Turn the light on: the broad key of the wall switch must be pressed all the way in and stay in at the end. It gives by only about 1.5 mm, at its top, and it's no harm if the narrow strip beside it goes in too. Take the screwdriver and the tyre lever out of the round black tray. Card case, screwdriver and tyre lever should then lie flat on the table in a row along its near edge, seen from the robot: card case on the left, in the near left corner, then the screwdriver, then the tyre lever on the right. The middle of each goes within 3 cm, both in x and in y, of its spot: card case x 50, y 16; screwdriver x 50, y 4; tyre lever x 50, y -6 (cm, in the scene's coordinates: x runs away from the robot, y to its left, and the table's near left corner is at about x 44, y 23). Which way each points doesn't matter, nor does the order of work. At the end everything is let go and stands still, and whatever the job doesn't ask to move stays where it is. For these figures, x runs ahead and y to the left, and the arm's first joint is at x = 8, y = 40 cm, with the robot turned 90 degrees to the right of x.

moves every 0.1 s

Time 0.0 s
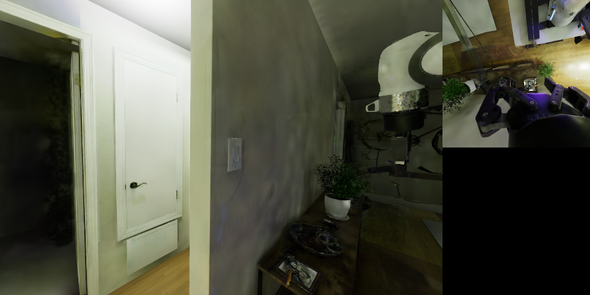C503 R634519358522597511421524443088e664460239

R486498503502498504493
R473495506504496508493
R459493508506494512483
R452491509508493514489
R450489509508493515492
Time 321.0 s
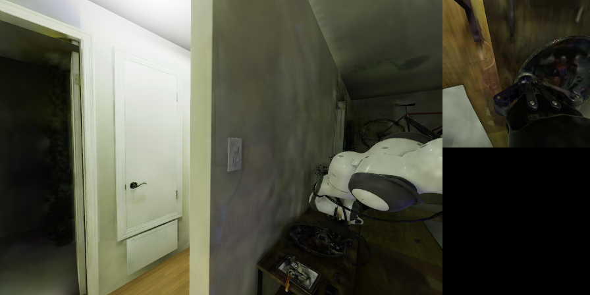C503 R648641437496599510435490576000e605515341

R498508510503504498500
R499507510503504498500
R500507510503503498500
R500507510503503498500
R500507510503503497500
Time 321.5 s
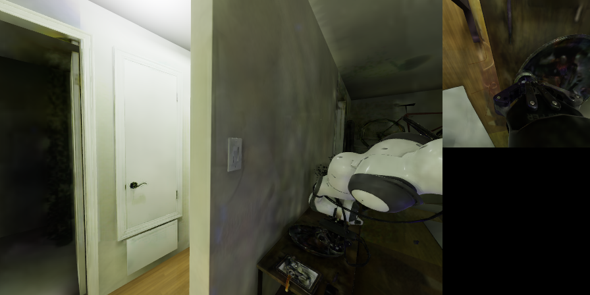C503 R648642437497599511437489577000e604516341

R500506509503502497500
R501503507
R501501505
R502499504
R502497503
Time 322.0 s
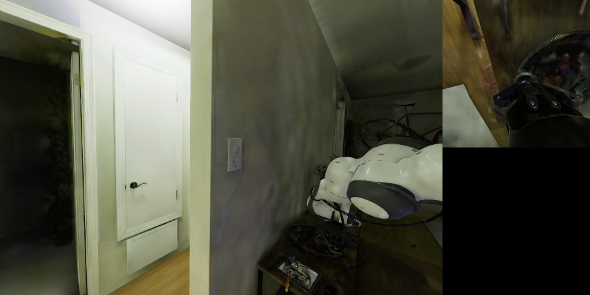C503 R648644439500599513438490578000e603519341

R501497502
R501497502
R500498501
hold
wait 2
R505497500
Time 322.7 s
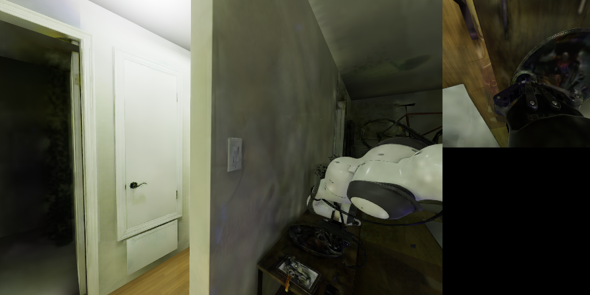C503 R648643440500599513438489578000e603519341

R509495500
R511486500
R511478499
R510471500
R510468499498498502500
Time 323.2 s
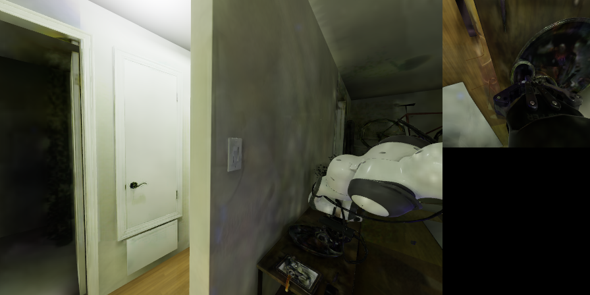C503 R652638443501599516439488578000e604518341

R516475503497496498500
R522484507497493494500
R525493510497491492500
R525500511497491491500
R525504510497492491500
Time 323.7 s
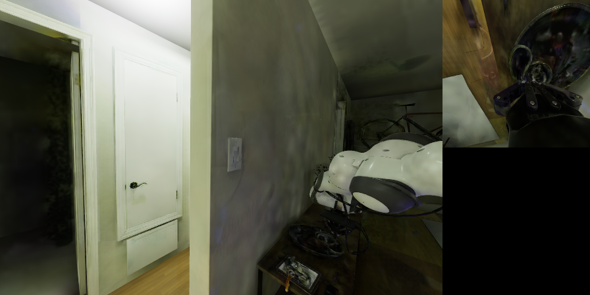C503 R658631449505598518435490575000e607517342

R523506509497493491500
R521507507497494492500
R518506506497494492500
R517505505497495493500
R516504504497495493500
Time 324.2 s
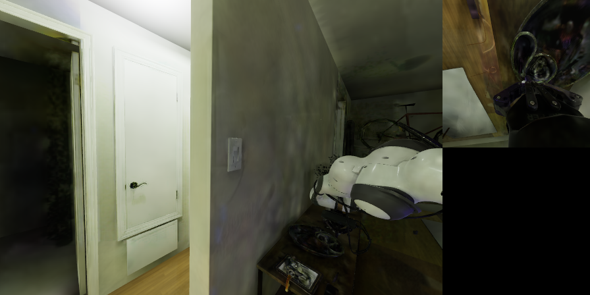C503 R663632453510598518431494572000e609521344

R515504504497495494500
R515504503498496494500
R514504502498496494500
R512503500497497495500
R511503498497497496500
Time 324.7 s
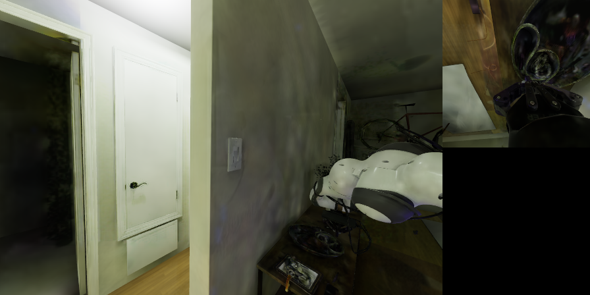C503 R665632455513597519429496571000e610523345

R509503497497497496500
R509502496497498496500
R508502496497498496500
R508502496497498497500
R507502496498498498500
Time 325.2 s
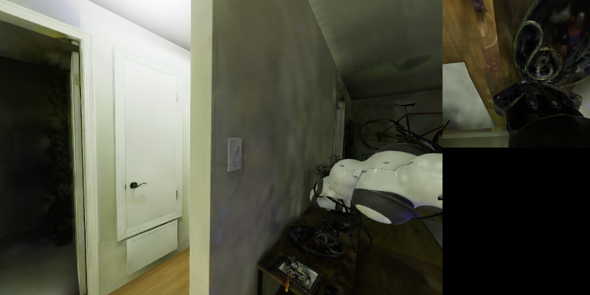C503 R666632455515597518428498570000e610524345

R504502497
R502501498
hold
hold
hold
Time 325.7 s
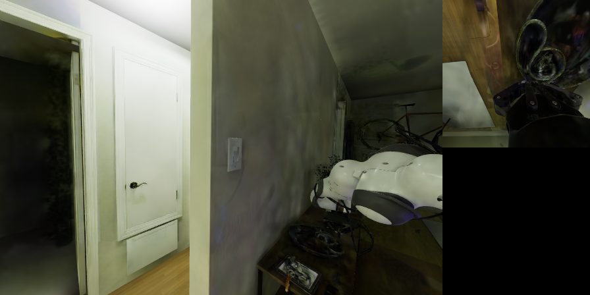C503 R668633454516597517428500569000e610524345

R492501492500504504500
R484502485501508508500
R475504476502513513500
R466504467503517517500
R461502462503518519500
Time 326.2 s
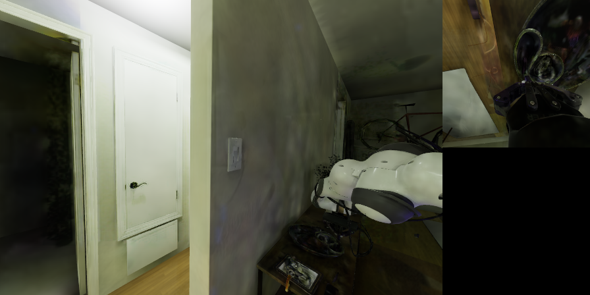C503 R664635451509598517434493575000e609523344

R459499461504519520500
R465501467503515517500
R472505472502511514500
R480511479501508511500
R485516485501505509500
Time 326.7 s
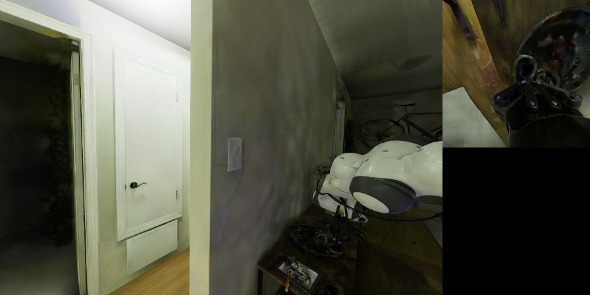C503 R655638443497598518446483582000e607517342

R489513489501504507500
R492512493501503506500
R494511495501502505500
R493508497502502504500
R493509499502501504500
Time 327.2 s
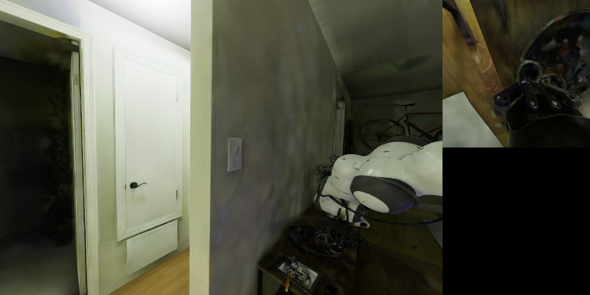C503 R654643441493598516447483583000e609518343

R493509500502501503500
R494511501502501503500
R495512502502502502500
R496514502503502502500
R496514503503502502500
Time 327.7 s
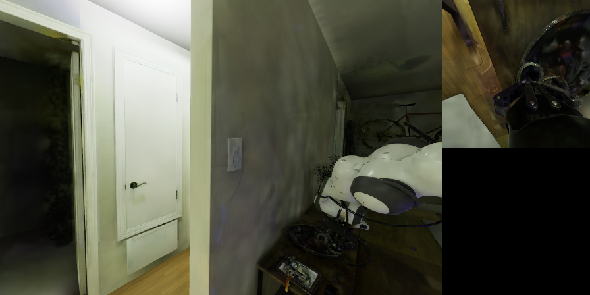C503 R654645440492598516447482583000e609519344

R496512503503502501500
R497509502503502501500
R498507501502502501500
R499507501502502501500
R499507500502502501500
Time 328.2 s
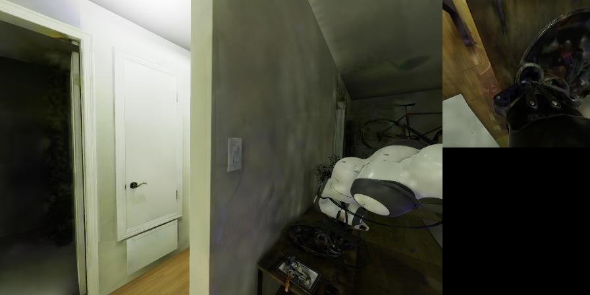C503 R653646441491598516447481583000e610520344

R499506500502502501500
R499506500
R500505498
R500504498
R501503497
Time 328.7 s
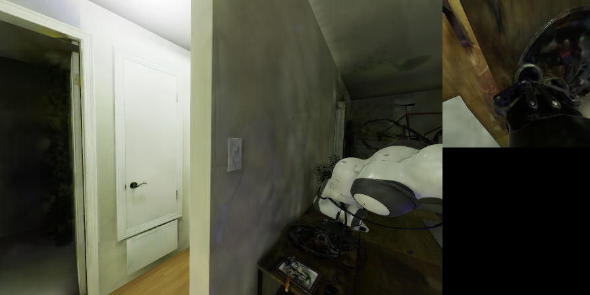C503 R653647442491598519449479583000e610520344

R501503496
R501503496
R501503496
R501503496
R501503496
R501503496
R501503496
R503502498
R504502499
R505501500
R507500501
R506500501
R506500501
R505500500
R504501500
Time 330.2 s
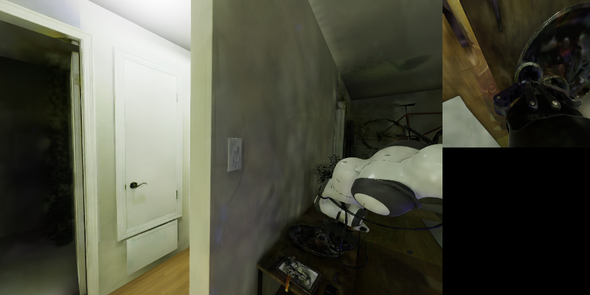C503 R653647443490598519449479584000e611520345

R504501500
R504500500
R504500499
R503500499
R503500499
R502500499
R502500498
R502500498
R502500498
R502500498
R502500498
R501500498
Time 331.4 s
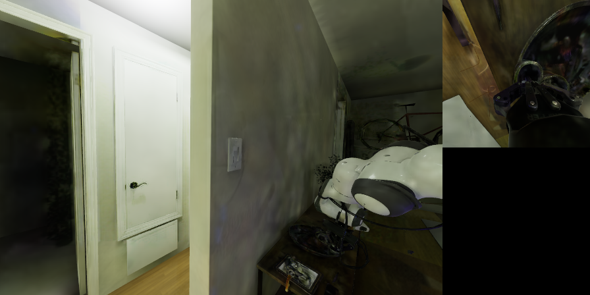C503 R654647443491598519449479583000e611520345

R501500498
R501501498
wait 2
R499501498
R499501498
R501500499
R503499499
R504498500
R505498501
R504498501
R503498501
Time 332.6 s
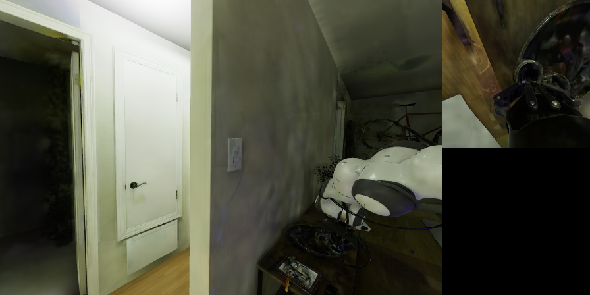C503 R656647442491598518449480583000e611521345

R502498501
R501498501
R500499501
R500499501
R500499501
R500499501
R500499501
hold
R499499501
R498499501
R498499501
R499498502
R499498503
R500497503
R500497504
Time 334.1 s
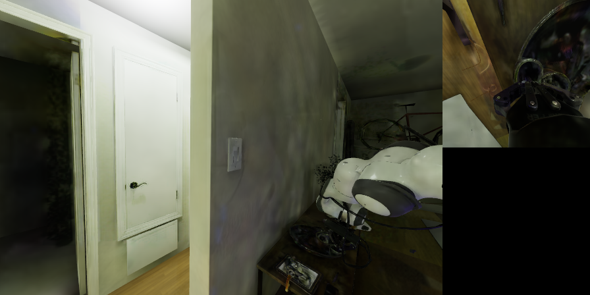C503 R657646443491598518449480583000e612521345

R499497504
R499497503
R498497503
R498497503
R497497503
R497497503
R497498503
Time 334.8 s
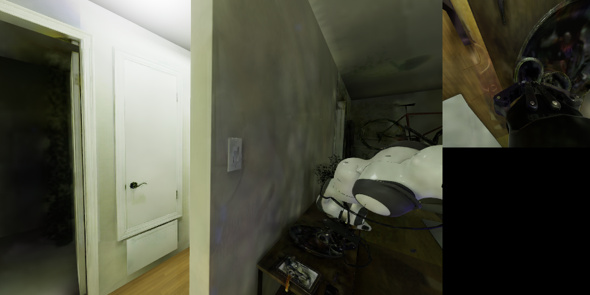C503 R657646443491598518449480584000e612521345

R497498503
R497498503
R497498503
R498498502
R498499501
R498499501
R499499501
R499499501
R499499501
R499499501
R499499501
R498499501
R499499501
R496498499
R494498497
R494493496500499500500
R494488495500498500500
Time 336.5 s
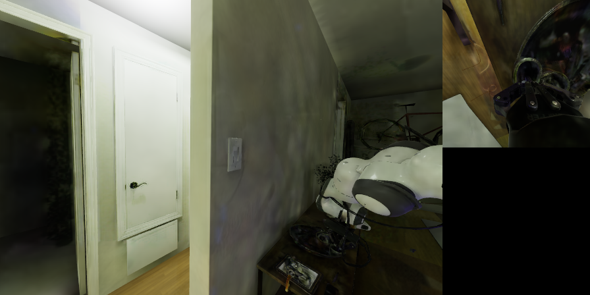C503 R657646443491598518449480583000e612520345

R495482494500496499500
R496478493499494499500
R500470492498489497500
R503465492497484496500
R505470492496479494514
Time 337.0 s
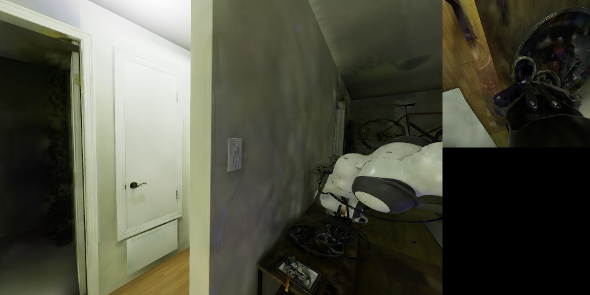C503 R656638445493599516440483578002e611518344

R505479491495476493505
R505490490495474492508
R505497491495472492500
R505500493496471491510
R506501495496471491506
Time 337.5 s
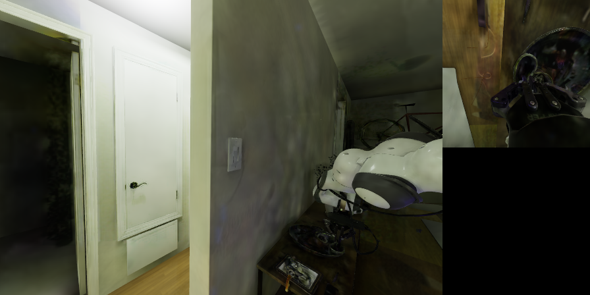C503 R657634444498599510417493556016e611515344

R507502497496471491510
R508503498495471490506
R509504499495471490509
R510505500495471489506
R510506500496471489510
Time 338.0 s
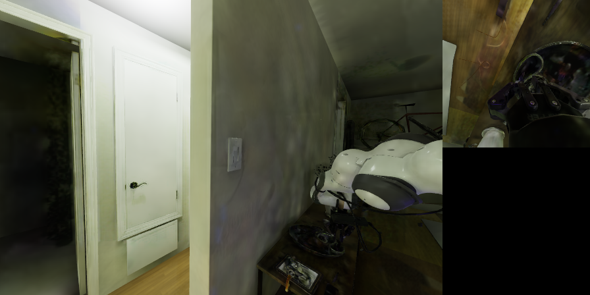C503 R659633445505600506403503525031e611516344

R510506500496470489506
R510505501496470489509
R511505503496470489506
R511504504497470489510
R511504505498470488506
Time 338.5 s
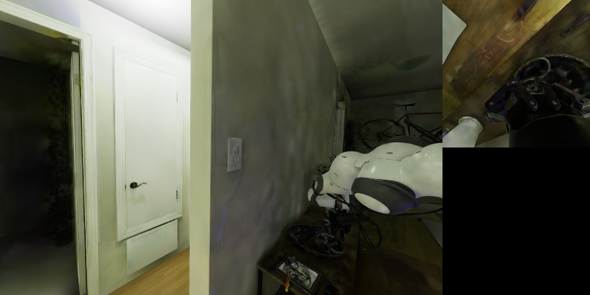C503 R660633445513599503401513491045e610518344

R512504505498470488510
R511504505498470488506
R511504505498470488509
R511504506498470488506
R511504505499473489508
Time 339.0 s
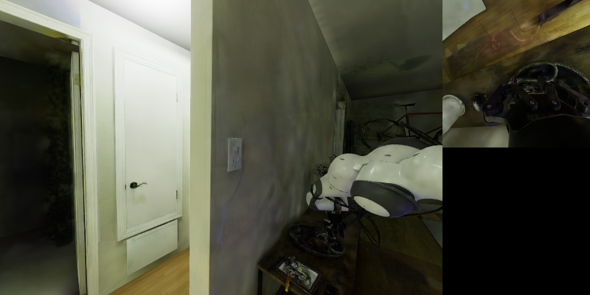C503 R662633447522597506412522458060e608520343

R510504504499476491500
R508504502500483493500
R506504500500489495500e493505497
R505504499501494496500
R505503498501496497500
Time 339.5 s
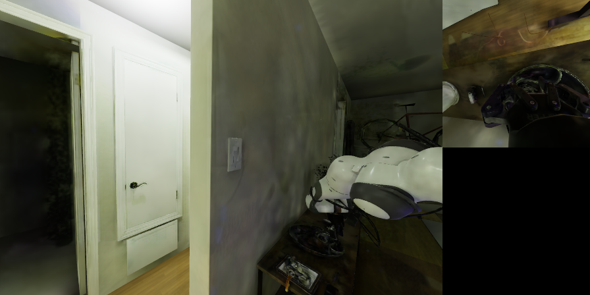C503 R663634448525597507420525445063e608521343

R505503499502497497500
R505503499502497497500
R504502498502498498500
R502502498
R501501498
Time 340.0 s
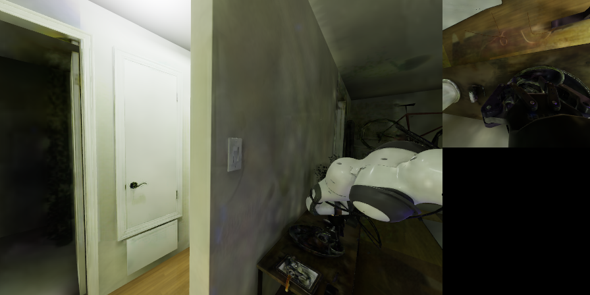C503 R665634448527596509422528443063e607522343

hold
hold
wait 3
R499504501
R499509501500500499500
R499514502
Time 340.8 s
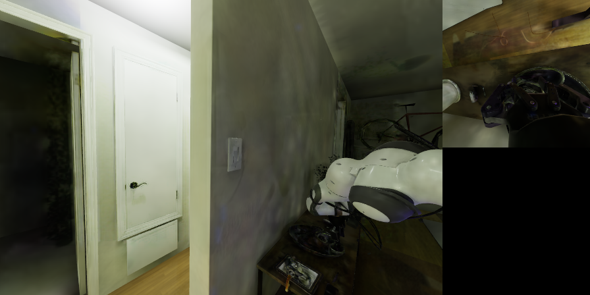C503 R665635447528596510423528443063e606522343

R499518503
R499520505500500499500
R498519507
R497517508501500499500
R497516509
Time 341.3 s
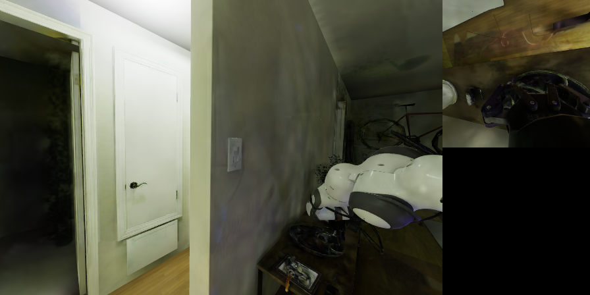C503 R666639447530595509424530442063e606526343

R497516509
R497516509
R497514509
R497511509
R497509509
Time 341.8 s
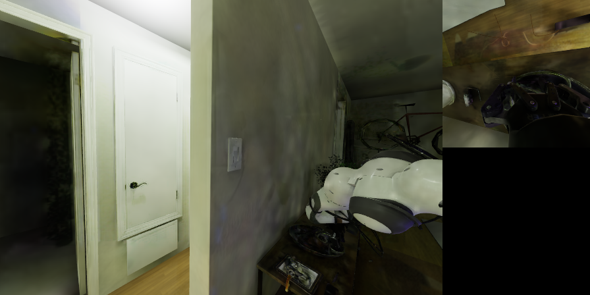C503 R666642447531595509425531441063e606528343

R497507509
R497506508
R498505507
R499504505
R500502503
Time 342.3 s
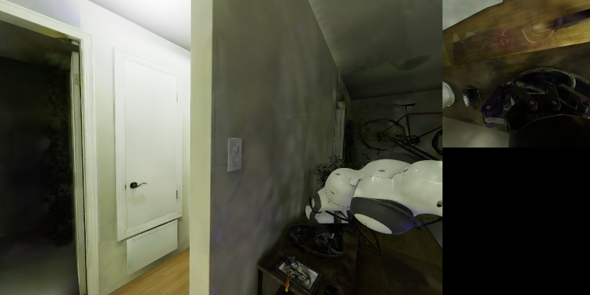C503 R665644449529595510423530443063e608529344

hold
hold
R500499498
R500499498
R501499497
R500499498
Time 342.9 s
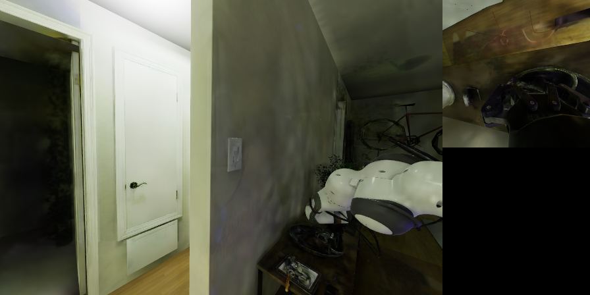C503 R665644450529595510423530443063e608530344

R500499498
R500499498
R500499498
R500499498
R499501498
R499502498
R499503497
R499504497
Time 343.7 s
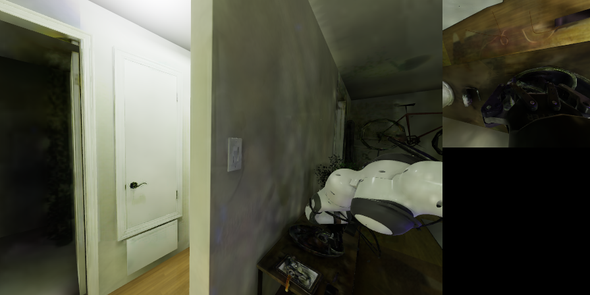C503 R665644449530595510423530443063e608530344

R500504498
R500505498
R501504498
R501503499
R501503499
R501503499
R501503499
R501503499
R502502499
R502502499
R502502499
R502502499
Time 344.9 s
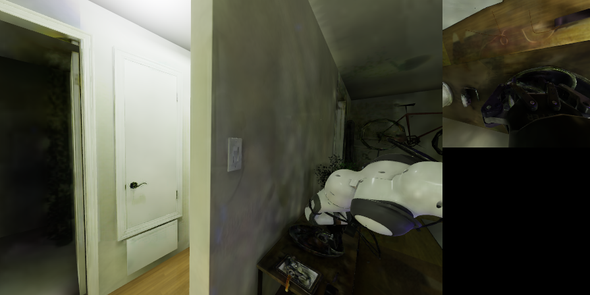C503 R664645449530595510423530443063e608530344

R502502498
R502502498
R502502498
R502503498
R503503498
R503504498
R503505498
R503505498
R503505498
R503505498
R503505498
R503505498
R503505498
R503505498
R503505498
R503505498
R503505498
R503505498
R503505498
R503505498
R503505498
R503506498
R503507498
R504508498
R504507498
R503507498
R503507497
R503507497
R503507497
R503507497
R503507497
R503507497
R503507497
R503507497
R503507497
R503507497
R503507497
R503504498
R502500498499499500500
R503499498
R504498499
R505498499
R505499500
R505501499
R506502499
R506503499
R506504499
R506504499
R506504499
R506504499
R506504499
R506504499
R506504499
R506504499
R506504499
R506504499
R506504499
R506504499
R506504499
R506504499
R505502500
R504499500
R503496501
R502494501
R503493502
R504493502
R504493502
R504493502
R504493502
R504493502
R503493502
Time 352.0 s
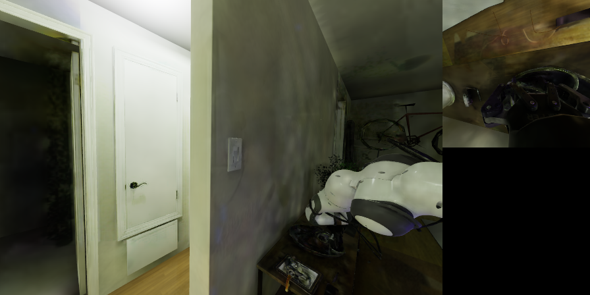C503 R665645449530595511424531443063e608530344

R501495501
R498496501
R495497501
R495498501
R495498501
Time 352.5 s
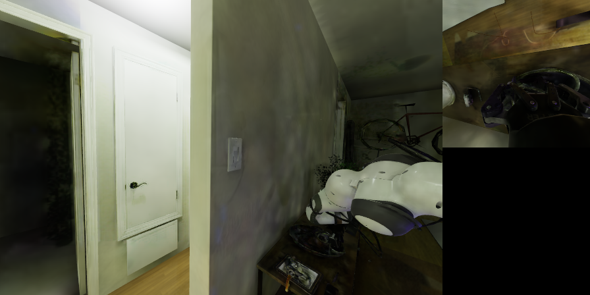C503 R666644450531595510424531442063e608530344

R496498501
R497498501
R498498501
R498498500
hold
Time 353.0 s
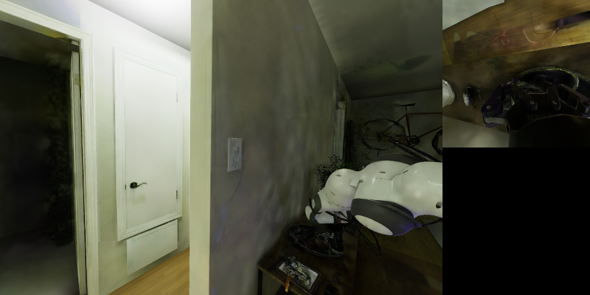C503 R666644450530595510424530442063e608530344

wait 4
R500502499
R501504499
R501506499
R501508499
R501509499
R502511499
R502511499
R502511500
R502510500
R502509501
R502509501
R502509501
